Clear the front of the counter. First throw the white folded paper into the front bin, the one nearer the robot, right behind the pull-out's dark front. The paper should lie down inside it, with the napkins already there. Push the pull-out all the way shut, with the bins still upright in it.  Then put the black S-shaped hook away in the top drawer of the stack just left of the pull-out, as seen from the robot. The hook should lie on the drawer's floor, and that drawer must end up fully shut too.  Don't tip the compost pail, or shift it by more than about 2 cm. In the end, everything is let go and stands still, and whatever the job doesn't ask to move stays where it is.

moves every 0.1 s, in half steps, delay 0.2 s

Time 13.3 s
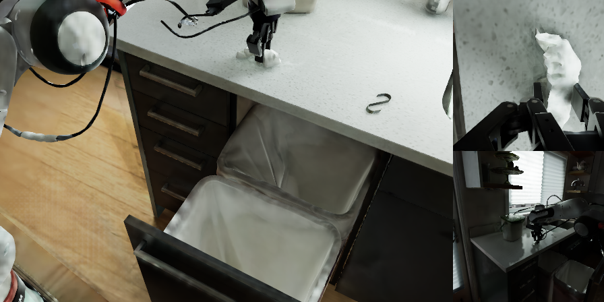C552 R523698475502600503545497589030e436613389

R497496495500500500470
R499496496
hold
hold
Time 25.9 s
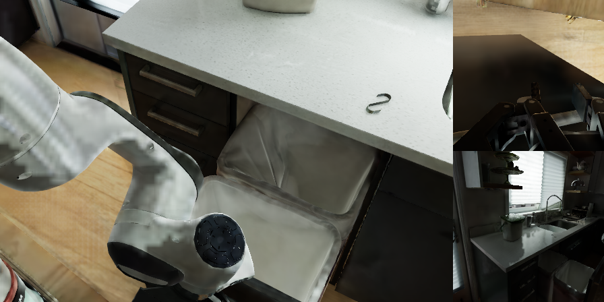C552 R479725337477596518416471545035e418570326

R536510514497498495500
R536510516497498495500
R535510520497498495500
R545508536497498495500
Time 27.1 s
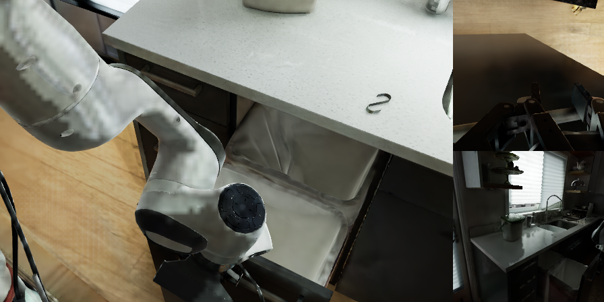C552 R488726351479596517415473545035e425573338

R578500604508500489500
R581500609510500488500
R584500616510500488500
R585500620513500486500
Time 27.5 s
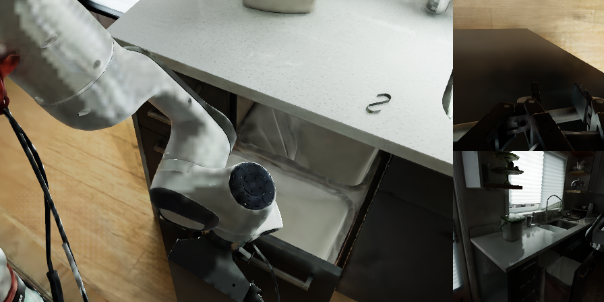C552 R494726361481596520414474545035e428575344

R587500622513500486500
R588500625513500486500
R586500624513500486500
R586500624513500486500
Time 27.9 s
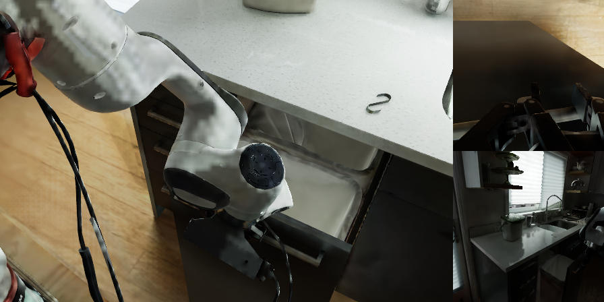C552 R501726374485596524413475544035e430578350

R586500624513500486500
R586500624513500486500
R586500624513500484500
R588500627513500484500
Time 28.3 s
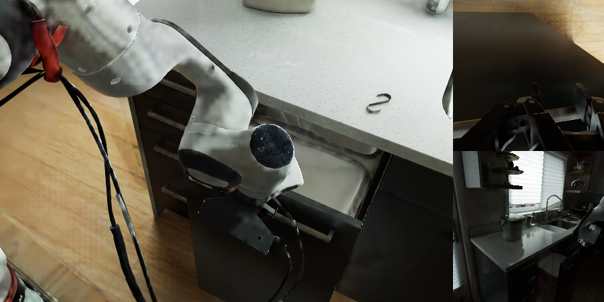C552 R508726387488595528413477543035e433581356

R588500627513500484500
R588500629515502484500
R588498629515502484500
R590498629515502482500
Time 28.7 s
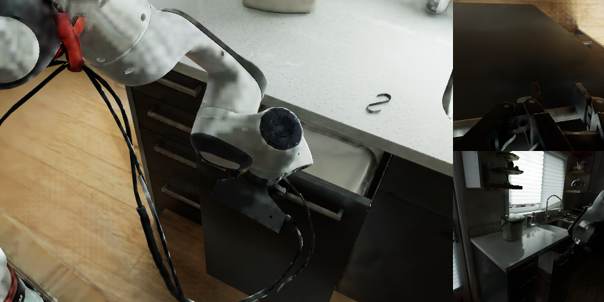C552 R515727400492594532412478542035e436585361

R589498631515502482500
R589498631515502482500
R586498626513502484500
R583498620513502484500
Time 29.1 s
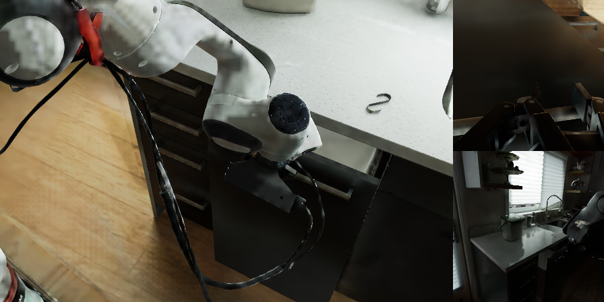C552 R522727413495593536411480541035e439590366

R579498611513504484500
R567498593513506486500
R561498581510506490500
R557500571508506491500
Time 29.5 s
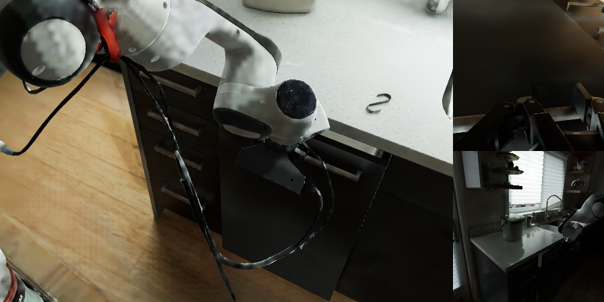C552 R529727425499592540410482539035e441595370

R552502564505504493500
R546502554505504493500
R544502550505504493500
R543502548503504494500
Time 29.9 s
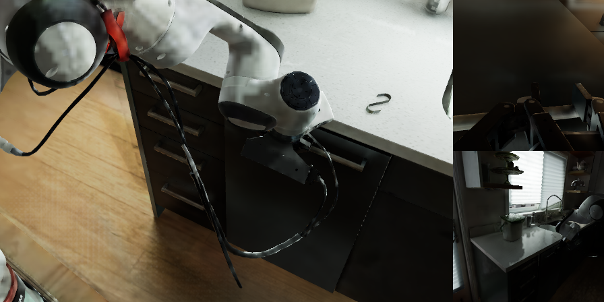C552 R532726430500591541410482539035e442597372

R543502548503504494500
R543502548503504494500
R542502550503502494500
R541502547503502494500
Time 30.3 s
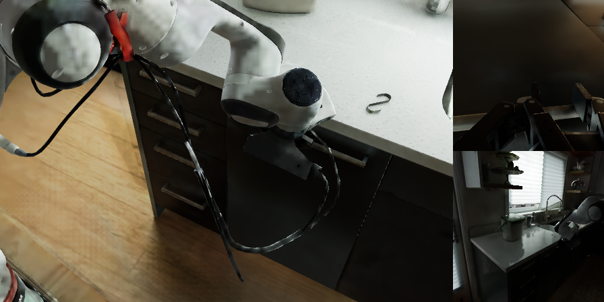C552 R533726432500591541410482540035e443599373

R537502543503502494500
R536500541503500494500
R536498541503500492500
R536498541505500493500
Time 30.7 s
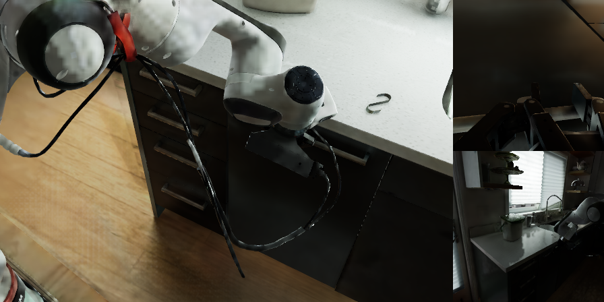C552 R534727433500591541410482541035e444600373

R536498541505502493500
R536498541505502493500
R536498541505502493500
R536498541505502493500
R512490522506504499500
R491484503510508504500
R484480497509510506500
R456474486512516512500
R429470478515520521500
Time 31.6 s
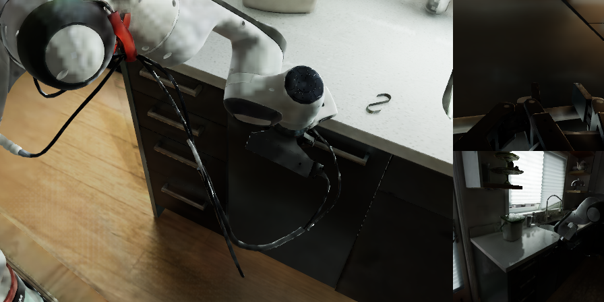C552 R534726433500591542411481542035e443599372

R419474476514520523500
R409476489515524529500
R404478502519528534500
R403482522520532538500
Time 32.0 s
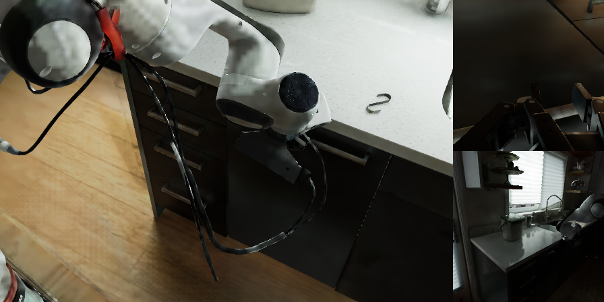C552 R526723430496588546417471548035e441594369

R405486535520532540500
R409488543520534540500
R413490546518534540500
R415490546518534540500
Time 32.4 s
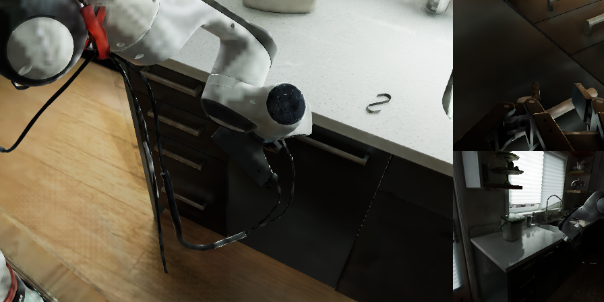C552 R512720434487582555432452555035e438590366

R417490547517534541500
R419488547519534542500
R419488545517536541500
R422490543517536541500
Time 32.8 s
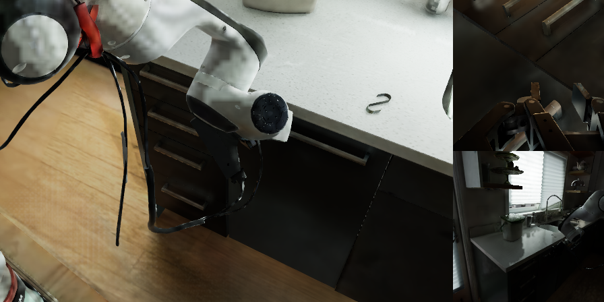C552 R500719442480574564452435559035e436588365

R422490543517536541500
R422490543517534541500
R422490543517534541500
R422490542517536541500
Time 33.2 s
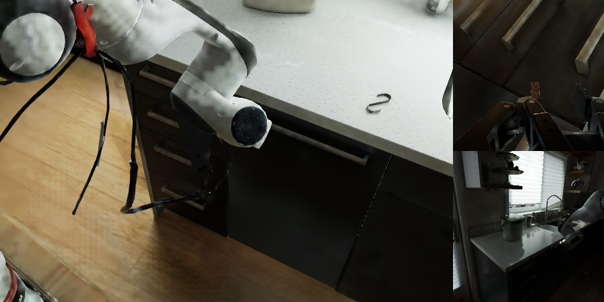C552 R488717450477563574476423559035e434587365

R427490538516534539500
R445494525511526528500
R454494521508522526500
R463494516506522523500
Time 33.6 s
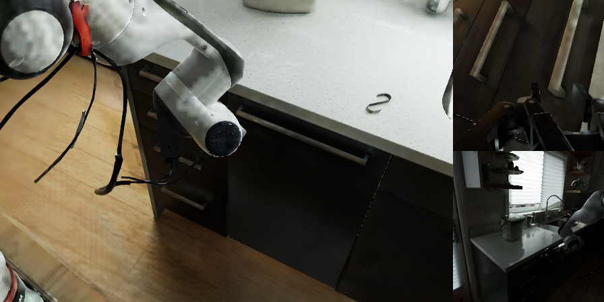C552 R477715458477552582499416554035e433586365

R467496517507520521500
R467498515505518519500
R474502510504514515500
R479502507502514513500
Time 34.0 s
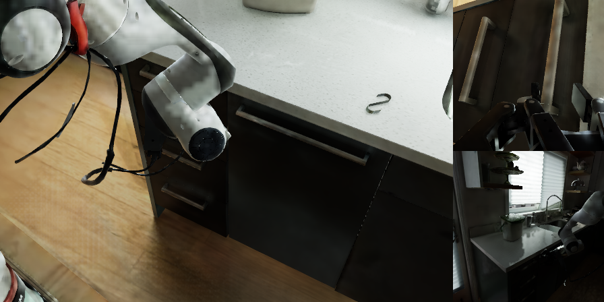C552 R472714461479546586513414549035e432586365

R481502505502512513500
R479502505502512513500
R479504507502512513500
R479504507502512511500
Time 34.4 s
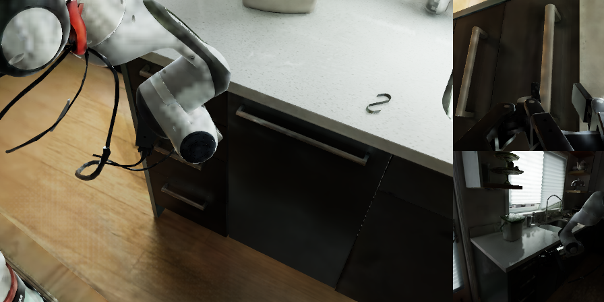C552 R470713463480544588518414547035e432586366

R483506503501510508500
R488506500499508506500
R492506497499508504500
R494506497499506504500
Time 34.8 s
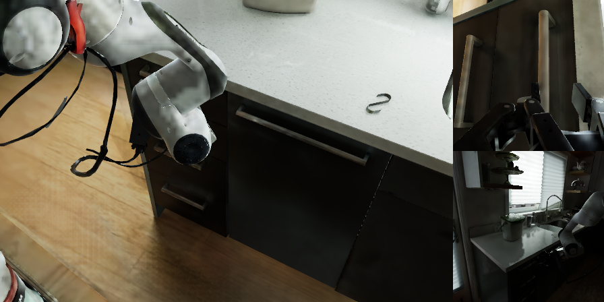C552 R468713464480542589522414546035e431586366

R493506495497506504500
R493506495497506504500
R495506495497506504500
R496506497
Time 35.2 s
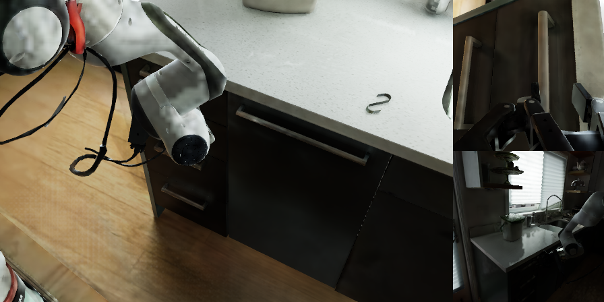C552 R468713464481541589523414545035e431586366

R498504498
hold
hold
R504502501
